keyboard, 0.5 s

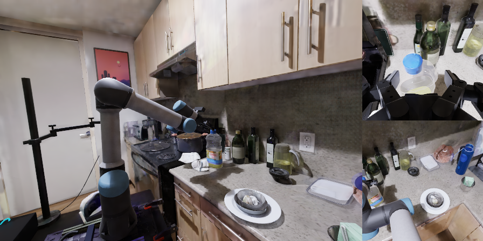R 186 172 1000, 71 59 39, 48 1 -88, 74. Camera 468, -1 10 99, 100 6 0

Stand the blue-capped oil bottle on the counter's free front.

> d1 s1
